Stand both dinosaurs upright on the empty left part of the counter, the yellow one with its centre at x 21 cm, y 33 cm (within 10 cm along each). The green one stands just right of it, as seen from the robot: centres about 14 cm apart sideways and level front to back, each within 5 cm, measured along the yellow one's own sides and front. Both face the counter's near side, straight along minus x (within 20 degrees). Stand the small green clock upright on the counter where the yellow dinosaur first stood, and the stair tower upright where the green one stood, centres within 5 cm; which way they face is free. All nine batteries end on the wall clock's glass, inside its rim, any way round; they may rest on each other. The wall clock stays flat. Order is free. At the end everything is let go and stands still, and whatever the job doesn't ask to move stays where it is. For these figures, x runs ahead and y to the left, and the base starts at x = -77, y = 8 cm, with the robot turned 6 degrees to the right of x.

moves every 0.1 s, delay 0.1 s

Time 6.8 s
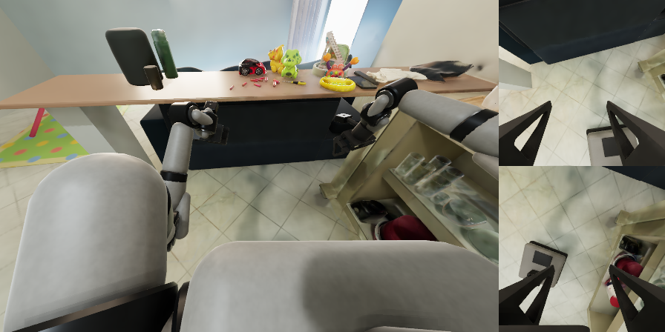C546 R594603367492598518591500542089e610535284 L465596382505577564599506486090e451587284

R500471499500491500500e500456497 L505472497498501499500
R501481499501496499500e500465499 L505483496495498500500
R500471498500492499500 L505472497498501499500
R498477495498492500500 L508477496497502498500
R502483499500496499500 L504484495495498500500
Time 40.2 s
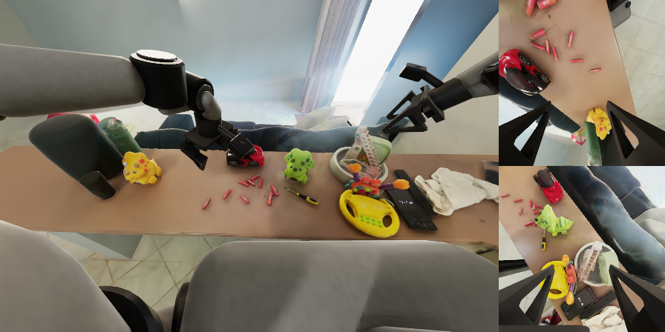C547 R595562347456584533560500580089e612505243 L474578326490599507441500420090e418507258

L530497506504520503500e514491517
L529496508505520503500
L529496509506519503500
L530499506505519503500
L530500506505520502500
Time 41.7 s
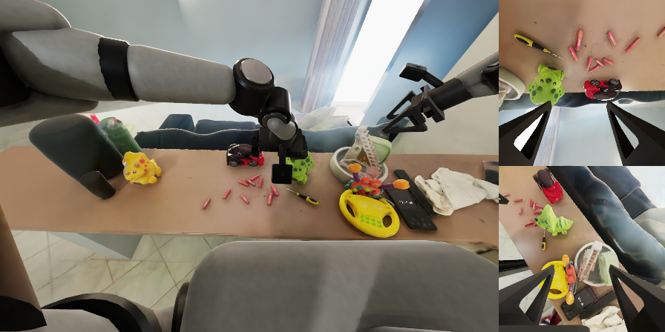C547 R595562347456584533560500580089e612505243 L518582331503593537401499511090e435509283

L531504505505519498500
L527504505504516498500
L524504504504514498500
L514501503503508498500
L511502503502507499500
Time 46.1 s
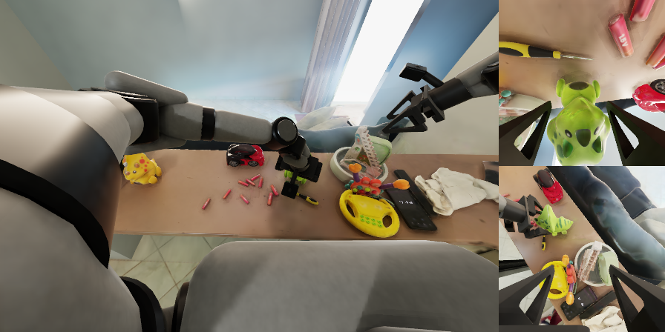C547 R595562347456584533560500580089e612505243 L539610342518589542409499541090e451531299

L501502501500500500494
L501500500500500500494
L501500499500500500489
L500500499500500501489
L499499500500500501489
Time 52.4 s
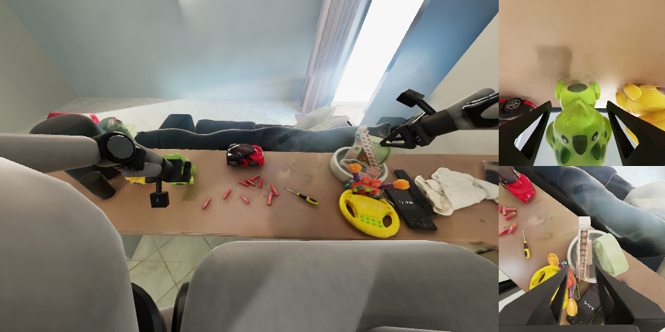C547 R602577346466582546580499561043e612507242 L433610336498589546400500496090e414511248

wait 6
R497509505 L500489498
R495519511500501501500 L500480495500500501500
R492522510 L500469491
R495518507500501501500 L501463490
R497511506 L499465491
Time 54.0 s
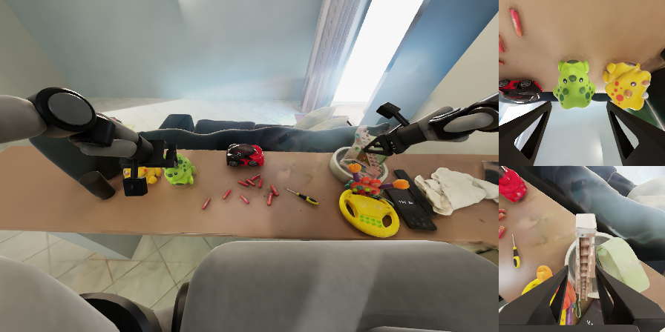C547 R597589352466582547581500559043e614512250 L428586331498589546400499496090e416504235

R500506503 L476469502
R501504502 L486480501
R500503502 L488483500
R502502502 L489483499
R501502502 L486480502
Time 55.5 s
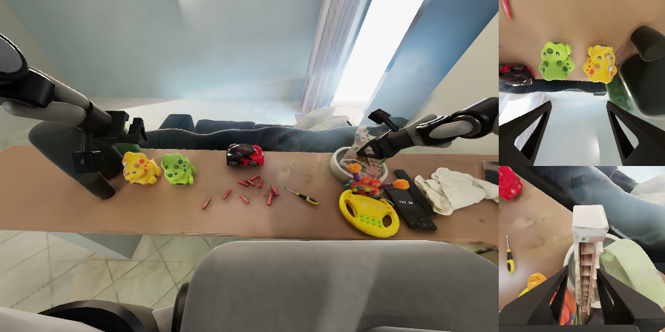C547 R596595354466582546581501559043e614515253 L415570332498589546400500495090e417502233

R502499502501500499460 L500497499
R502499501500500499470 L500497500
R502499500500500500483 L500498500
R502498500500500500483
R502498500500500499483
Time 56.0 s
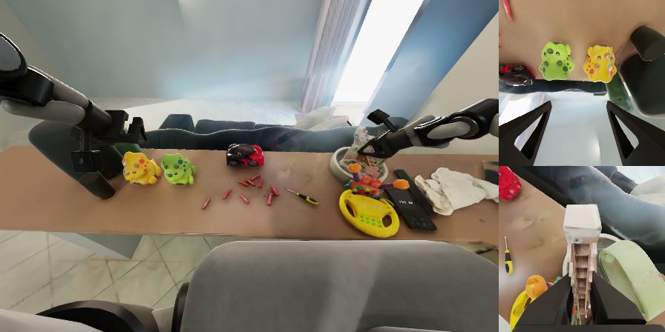C547 R596595354466581547581500559018e614514253 L415569332498589545400500496090e417502232

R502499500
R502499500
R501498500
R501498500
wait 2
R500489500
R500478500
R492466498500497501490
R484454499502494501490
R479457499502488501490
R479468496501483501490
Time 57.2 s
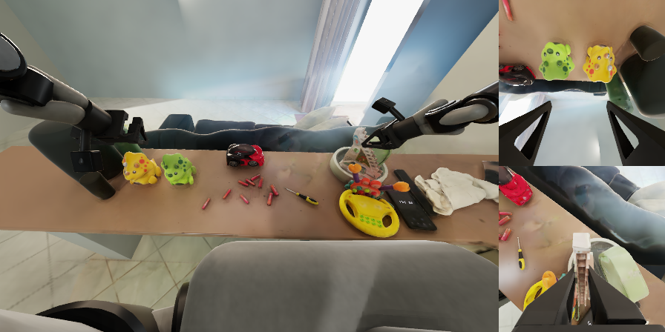C547 R592581353463581545576499565018e613511250 L415569332498589545400500496090e417502232

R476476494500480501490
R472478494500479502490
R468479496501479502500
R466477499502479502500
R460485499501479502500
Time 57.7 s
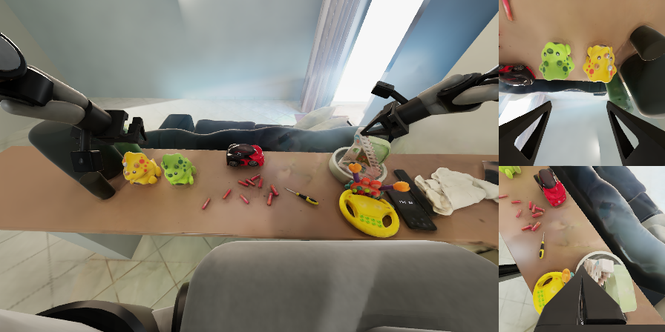C547 R581572350450581529551501586000e613509249 L415569332498589545400500496090e417502232

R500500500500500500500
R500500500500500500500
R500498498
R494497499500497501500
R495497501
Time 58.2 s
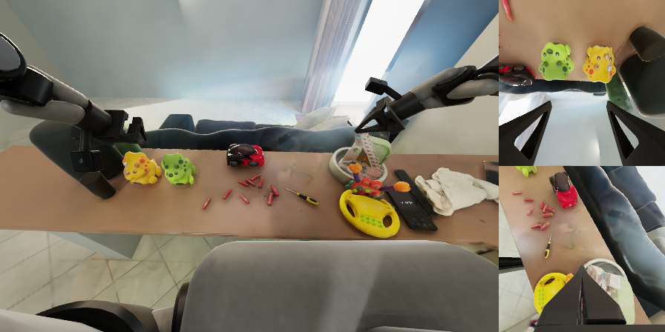C547 R578571350448582526545500589000e613509251 L414569332498589545400500495090e417502232

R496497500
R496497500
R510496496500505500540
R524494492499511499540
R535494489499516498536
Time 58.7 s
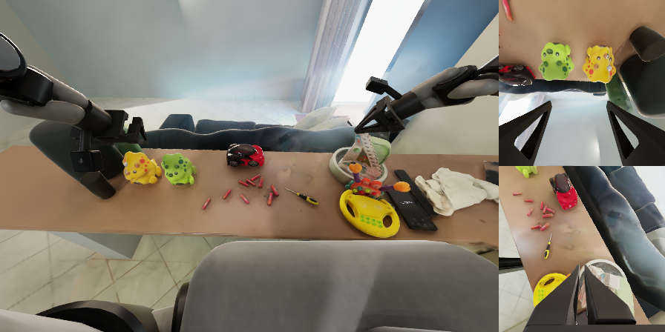C547 R582570350450582529550500587028e612509249 L414569332498589545400500495090e417502232

R535495488499517498516
R530499489499514499505
R527501491500513500500
R523504494500511501500
R520506494500510501500
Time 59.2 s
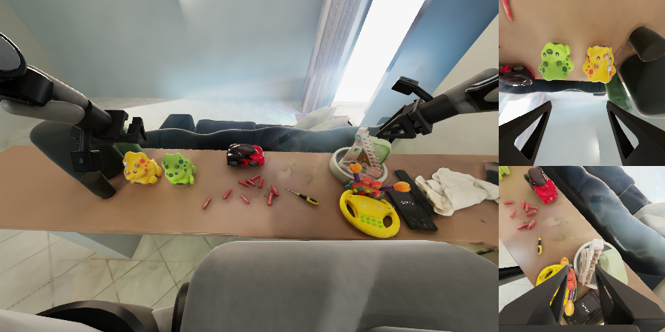C547 R595570346459582539568499573043e612506242 L415569332498589545400500496090e417502232

R512504497500506501500
R511505497500506501500
R511506499501506501500
R509506498500505501500
R506507499500503500500
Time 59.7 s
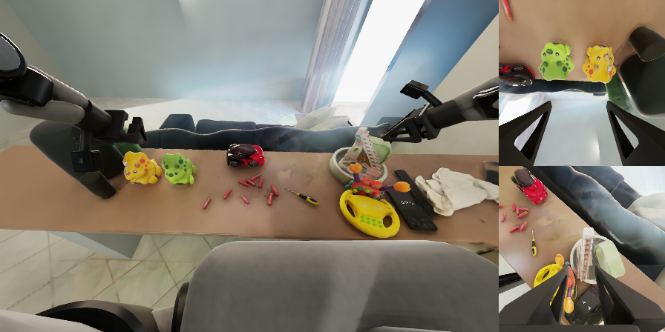C547 R600572345462582543574499567043e612505240 L414569332498589545400500495090e417502232

R504506500
R503507500500502501500
R502507500
R500507502
R499507502
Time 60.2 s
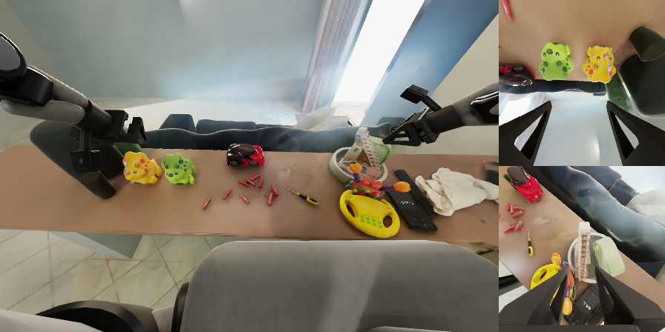C547 R602575346463581545576498565043e612506241 L414569332498589545400500495090e417502232

R498507502
R498504501
R499502500
hold
hold
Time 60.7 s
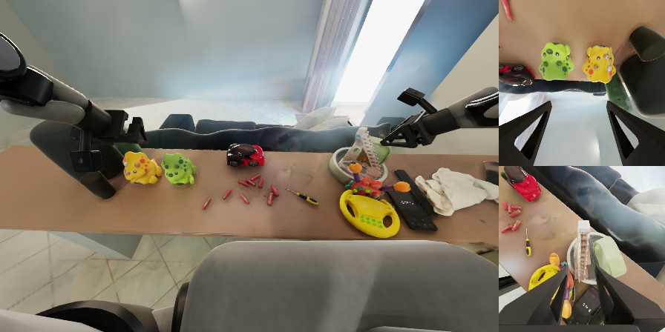C547 R601576346463581545576499565043e612507242 L414569332498589545400500495090e417502232

R499513501
R499524502499500501500
R496529502
R494524505
R494517507
R494516506499500499500
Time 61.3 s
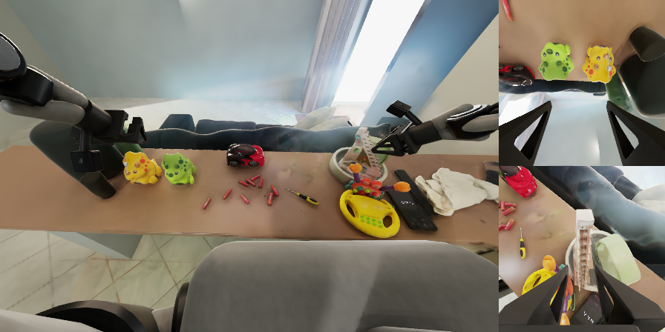C547 R600587348462581544576500565043e613510246 L414569332498589545400500495090e417502232

R495514505
R496512504
R500508502
R500507501
R500506502
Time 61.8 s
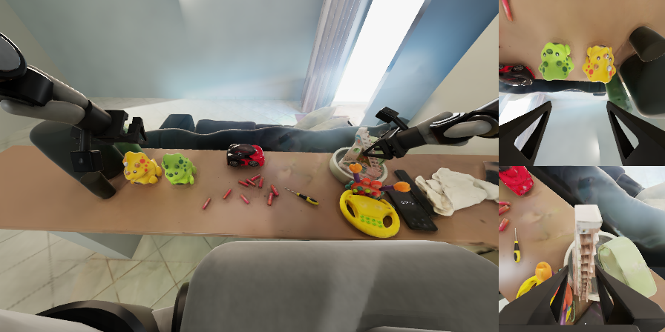C547 R598591350462581544576500565043e614513250 L414569332498589545400500495090e417502232

R499506501
R499506501
R499505502
R499506502
R499505502
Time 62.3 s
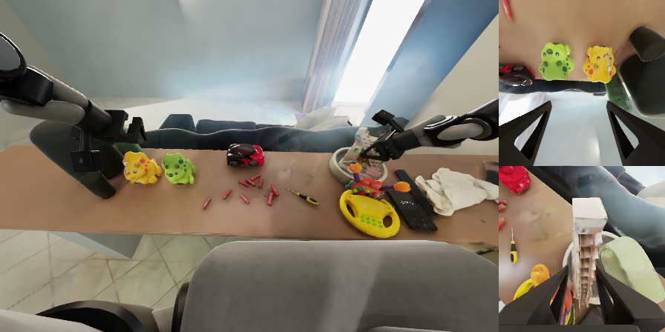C547 R597594351462582544576501565043e614514251 L414569332498589545400500495090e417502232

R500503501500500500460
R500501501500500500460
R501500501500500500470
R500501500500500499483
R500500500500500499483
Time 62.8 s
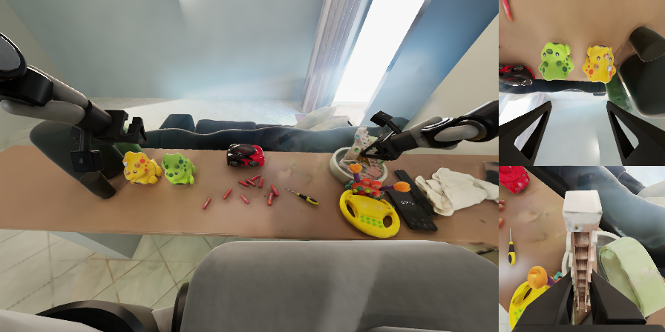C547 R597595352462582544576501565018e614514252 L414569332498589545400500495090e417502232

R500500499500500500483
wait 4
R500488499
R499477499500500499490
R493458496501492499490
R489442495503484500490
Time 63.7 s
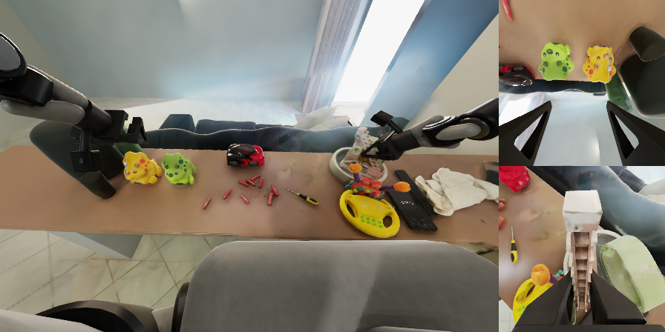C547 R595591349460583540574503568018e614512250 L414569332498589545400500496090e417502232

R484435494504481500490
R478437490503481501490
R472448490502482501490
R473456493503485500490
R470469496502487500490
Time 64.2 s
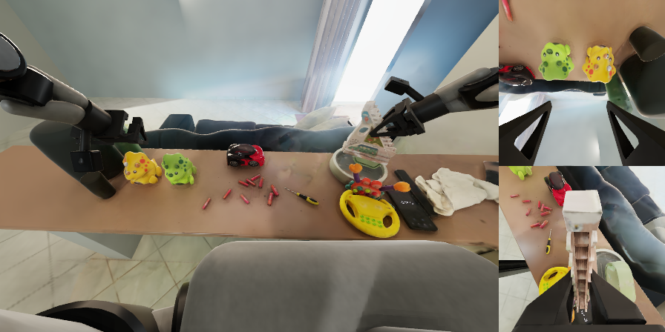C547 R584566345448581528550501587018e612506244 L414569332498589545400500496090e417502232

R466477498502488501490
R464489502502488501490
R460498504501487501490
R461505506501487501490
R462509507501488501490
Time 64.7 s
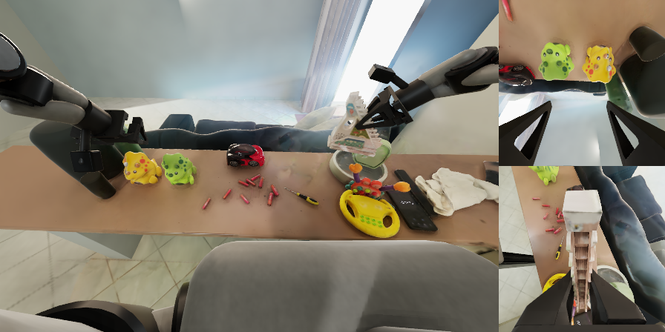C547 R569563345443580519532500595018e612508249 L414569332498589545400500496090e417502232

R464515507501489501490
R465517507501489501490
R467518507501489501490
R468519508501489502490
R470520507501490502490
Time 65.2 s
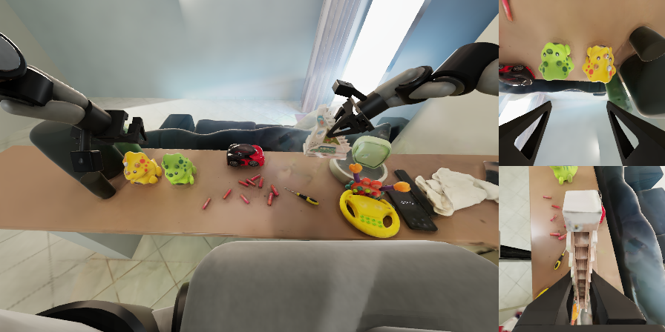C547 R552574347439579507513501599018e612515260 L414569332498589545400500496090e417502232

R473522506501491501490
R474524504501490501490e499524522
R474525504501490502490e498526522
R477526501500494502490
R479525499
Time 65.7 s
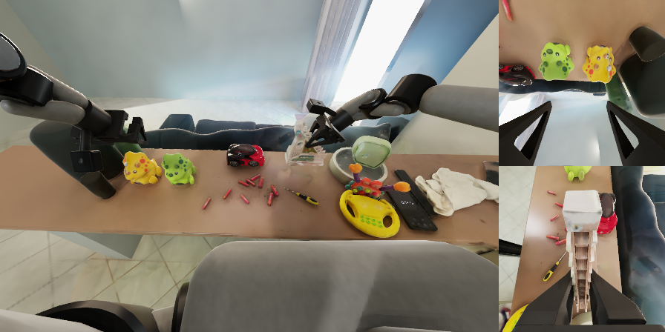C547 R540587349437578499498500600018e611525270 L414569332498589545400500496090e417502232

R485522501
R489519502
R495510502
R498508502
R498509503
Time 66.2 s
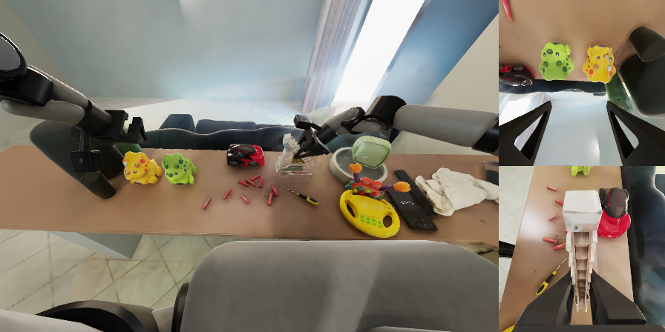C547 R536596347437578498498501600018e610531274 L414569332498589545400500496090e417502232

R498507503
R498506503
R499505503
R499504503
R499504502
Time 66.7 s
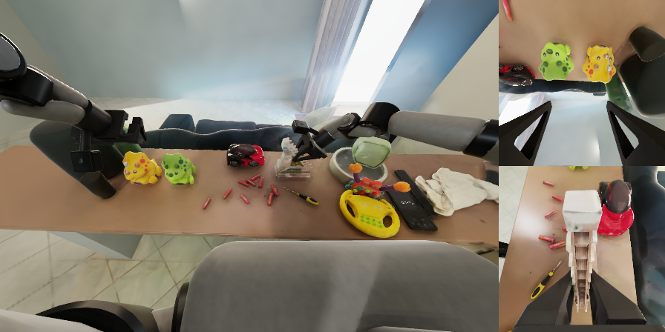C547 R535600348437578498498501600018e610533275 L414569332498589545400500496090e417502232

R499504503
R499502503
R499502503
R499502503
R500500503501500500527
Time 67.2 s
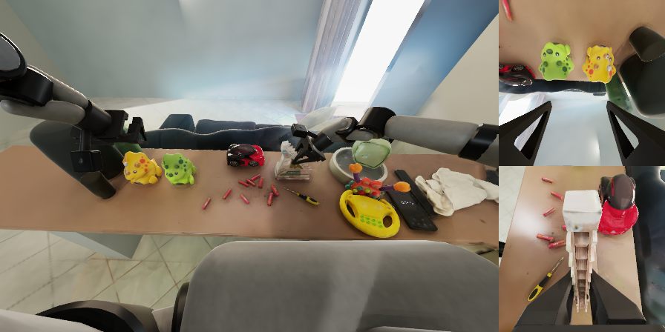C547 R535603348437578498498501600018e609534275 L414569332498589545400500496090e417502232

R500498503501500500527
R500497503501500500523
R500497503501500500506
R500497503
R500497502
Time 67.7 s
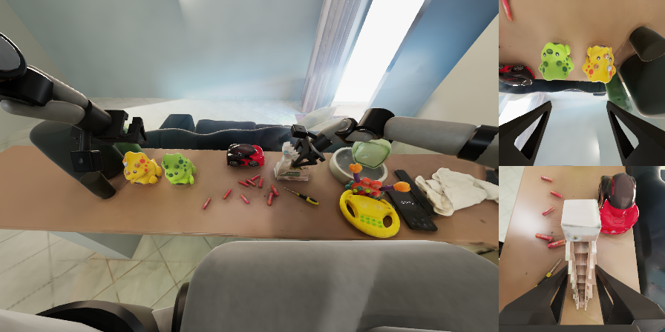C547 R535603348437578499498500600043e610533274 L414569332498589545400500496090e417502232

R500498502
R500498501
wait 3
R505490500
R511480500
R522466501500503500500
R528456502500505499500
R532461502500507499521
R532471502499507499521
R534481500499507499513
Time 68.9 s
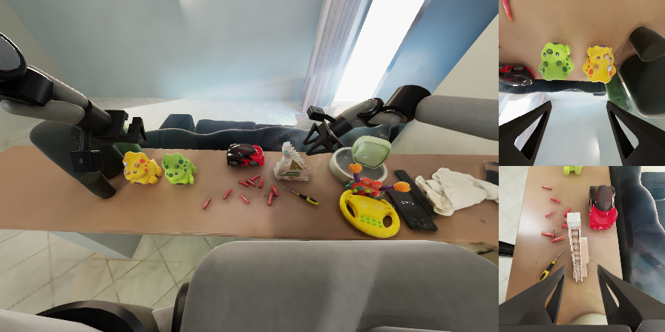C547 R548587350438578505506499600061e612524268 L414569332498589545400500496090e417502232

R534484500499507499500
R537485500499508499500
R537485501499508499500
R538487499499507499500
R538487499500507500500
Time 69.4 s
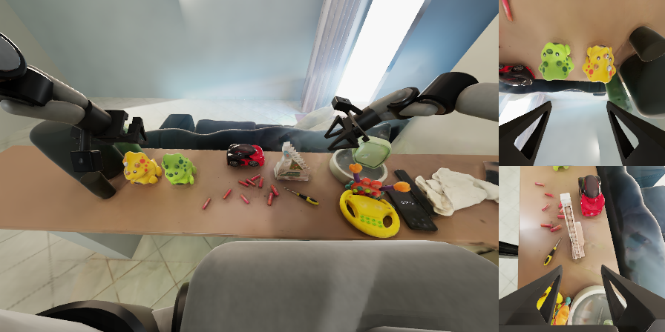C547 R564582350441580510517500599063e614518260 L414569332498589545400500496090e417502232

R538487499500507500500
R538488498499507499500
R537489498499507499500
R537488498499507500500
R538489499500507500500
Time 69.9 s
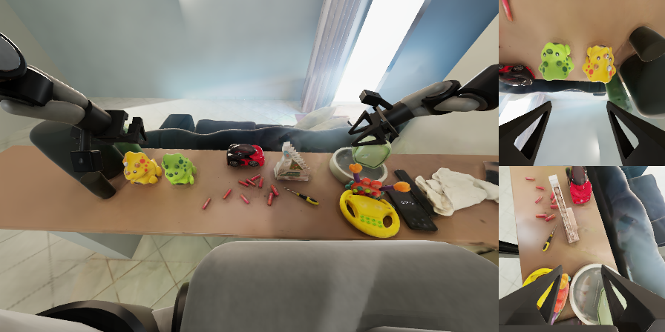C547 R582577351443581517528500596063e614514255 L414569332498589545400500496090e417502232

R538490499500507500500
R537492499499506500500
R537494499499506500500
R537497500499506500500
R537498501498506500500
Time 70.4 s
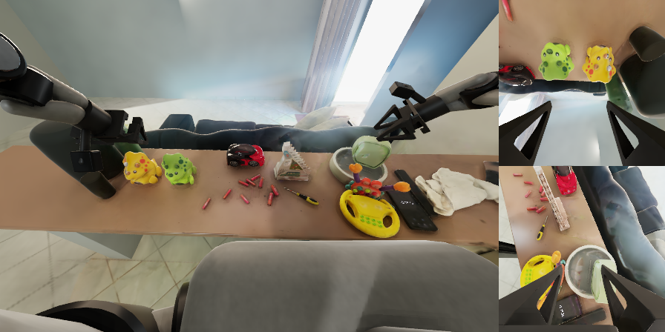C547 R600574352446581523538498592063e614513253 L414569332498589545400500496090e417502232

R534500504498506500500
R530502505499505500500
R522506506499503500500
R518507506499503500500
R509505503
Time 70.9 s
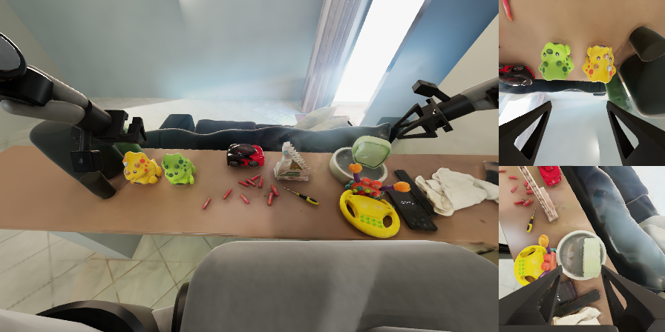C547 R616574355450582528547499588063e615515255 L415569332498589545400500496090e417502232

R507505502499501501500
R508505504
R507505503499501500500
R503506502
R502506502499501500500
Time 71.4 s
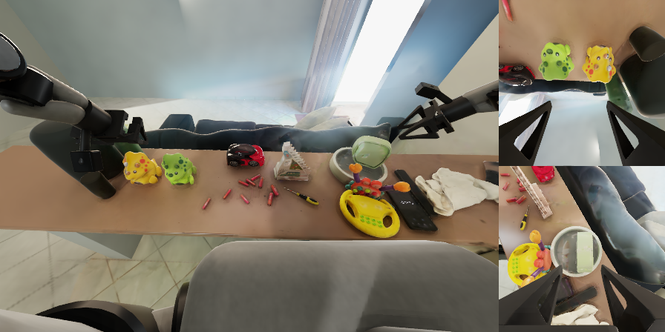C547 R619576357450582529548499587063e615517257 L415569332498589545400500496090e417502232

R502506502
R501506502
R500506502
R499505501
R498505501
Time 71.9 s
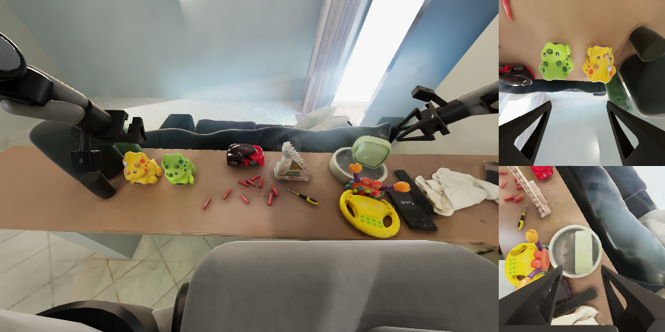C547 R619579357450582528549500587063e615519259 L415569332498589545400500496090e417502232

R499505501
R499504500
R499503500
hold
hold
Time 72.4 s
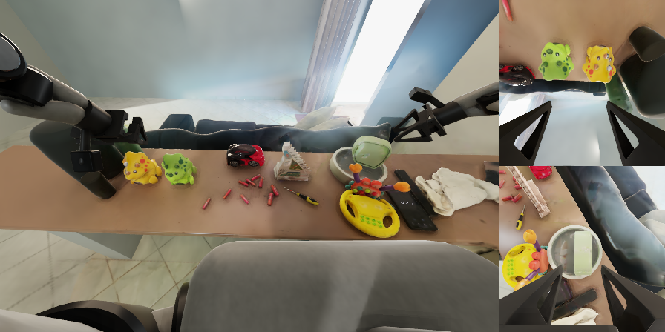C547 R619580358450582529549499587063e615520260 L415569332498589545400500496090e417502232

R496511503
R492522506
R489526507499501501500
R489524505
R492519504
R494517503
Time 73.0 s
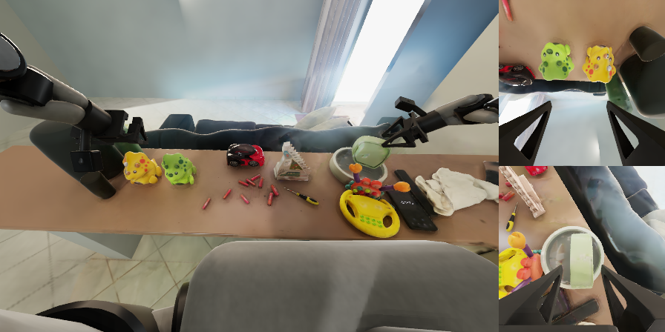C547 R615589361450582529549499587063e615523262 L415569332498589545400500496090e417502232

R494515502
R496514501
R498509500
R498507501
R498507501
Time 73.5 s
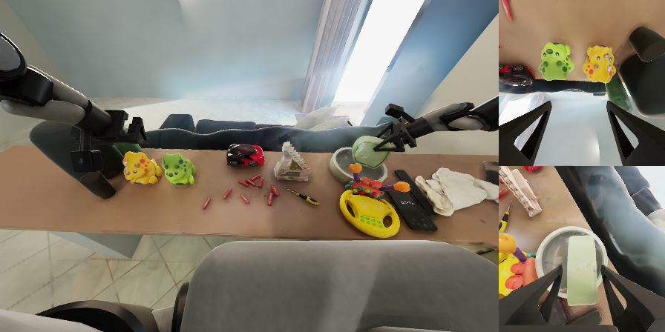C547 R612594363450582529549499587063e615526264 L415569332498589545400500496090e417502232

R498506500
R499507500
R499507500
R498507500
R498506500
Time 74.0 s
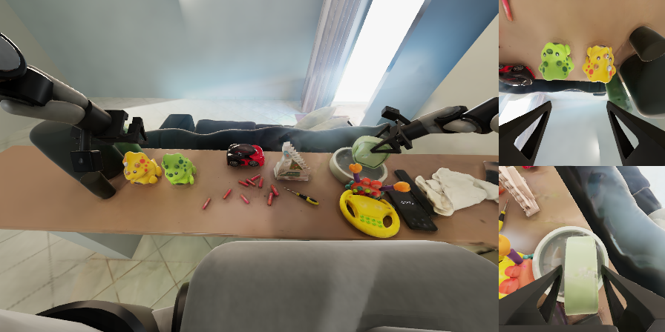C547 R611597363450582529550499587063e615527265 L415569332498589545400500496090e417502232

R499504500499501500460
R500503499499501500460
R501502498499501500460
R501502498499501500463
R501502498499501500463
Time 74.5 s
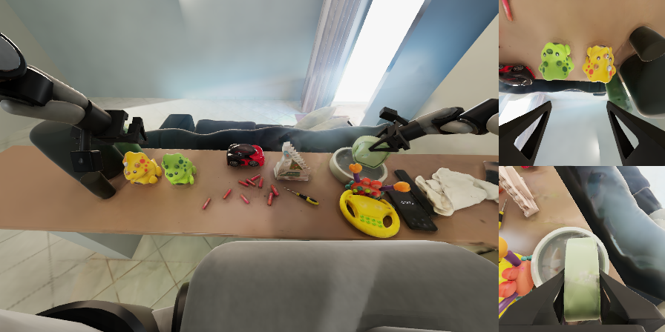C547 R611597364450581529550499587038e615528265 L414569332498589545400500496090e417502232

R501502498499501500463
R501502498
R501502498
R500502498
R500502498
R500502499
R500502499
R500502498
R501501498
R500491498
R499481499
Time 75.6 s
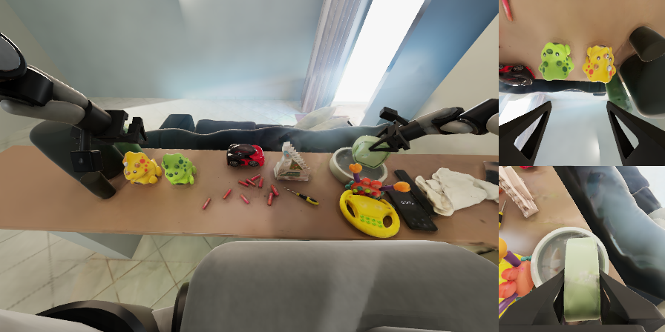C547 R611597364450582530551500586038e615527265 L414569332498589545400500496090e417502232

R489472501
R480466504
R468469508502497500490
R466477510503497500490
R464485509502497500490
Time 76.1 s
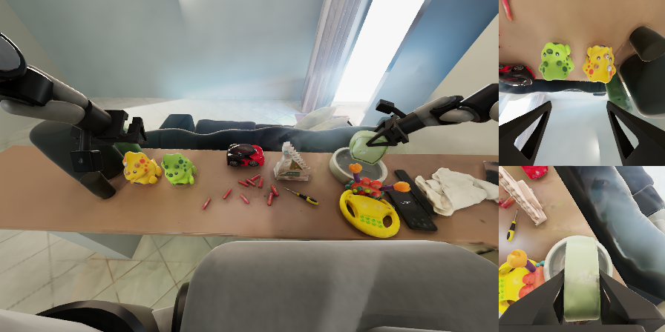C547 R602589363452583527550501586038e614523264 L414569332498589545400500496090e417502232

R461490508501496501490
R459491509502494501490
R460491510503494501490
R462495509502495501490
R461496509502495501490
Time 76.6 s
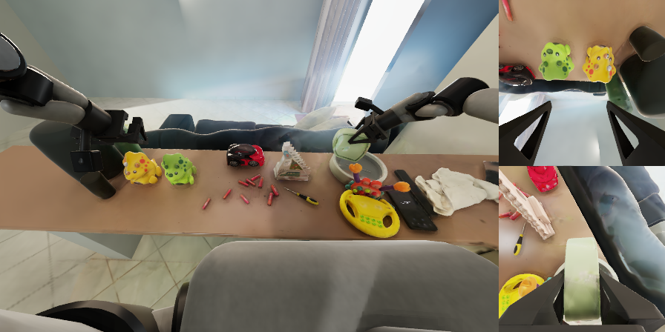C547 R585590365449583524545502589038e613524267 L414569332498589545400500496090e417502232

R461497509502494500490
R461497509502494500490
R461496510502494500490
R460496509502494501490
R460496509502493501490
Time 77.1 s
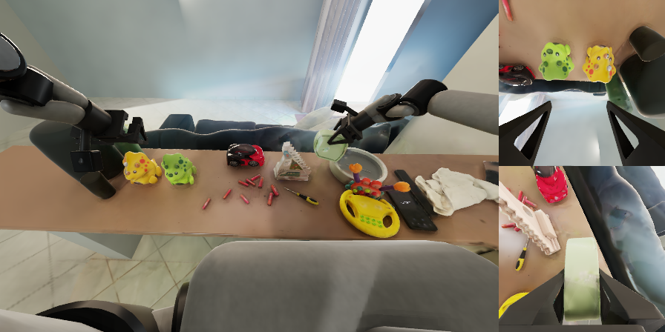C547 R568593368447583520538502592038e610528273 L414569332498589545400500496090e417502232

R461496509502493500490
R461497509502493500490e492513516
R461496509502494500490e491514517
R460497508502493501490
R461501506501493501490
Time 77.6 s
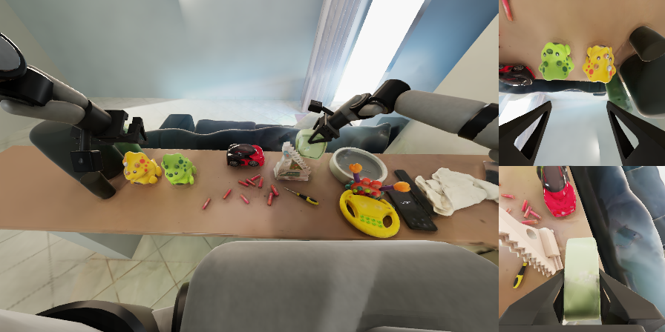C547 R551595371447583516529501596038e606534281 L414569332498589545400500496090e417502232

R465501507501495501490
R470502507
R476503506
R480503506
R489500505
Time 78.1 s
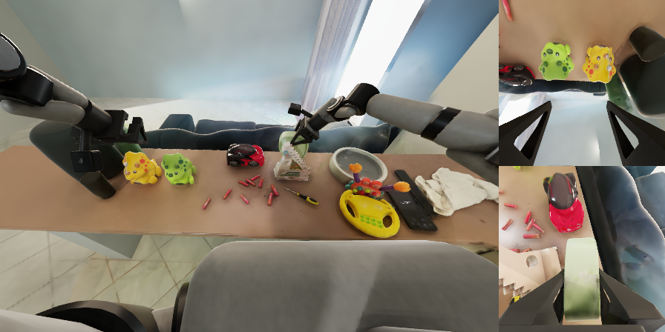C547 R537598372445583513525501597038e601539287 L414569332498589545400500496090e417502232

R493502504
R494503505
R495502505
R495502503
R498501504
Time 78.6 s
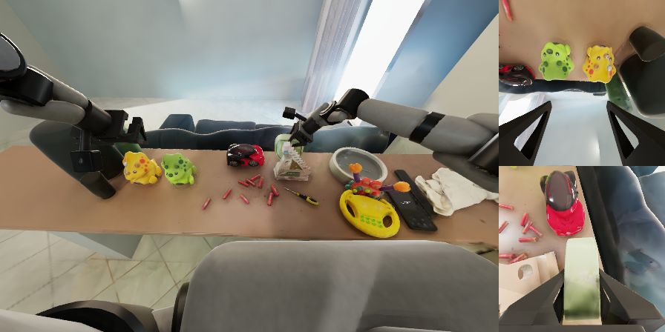C547 R534602373445583513525501597038e599541289 L414569332498589545400500496090e417502232

R498501504
R498501503
R498501503
R498499504
R498501503
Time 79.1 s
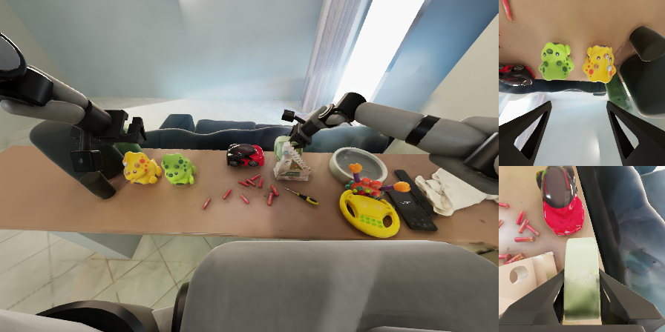C547 R534604373446583513525501597038e599542289 L414569332498589545400500496090e417502232

R499503502
R500502502501500501527
R500502501500500501527
R500502500500500500525
R499497502501499500506
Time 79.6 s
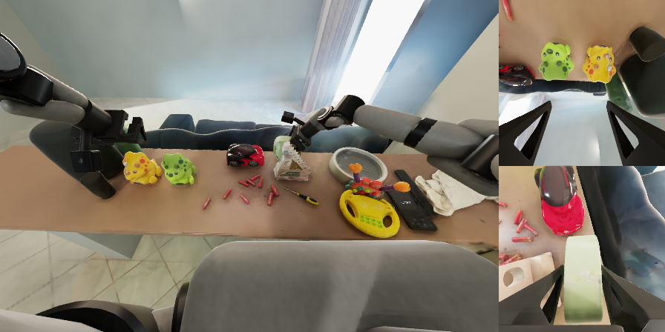C547 R534606373445583513525501597062e599543289 L414569332498589545400500496090e417502232

R499494504
R498494503
R498495503
R499496501
R500497501
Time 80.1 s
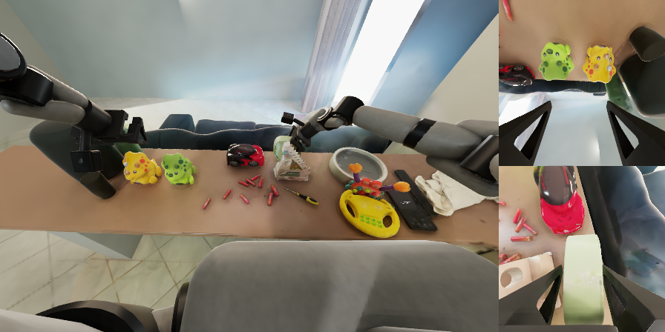C547 R534606373445583513525501597063e599543289 L414569332498589545400500496090e417502232

hold
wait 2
R505489499
R510479498
R514461501
R514449503500499499500
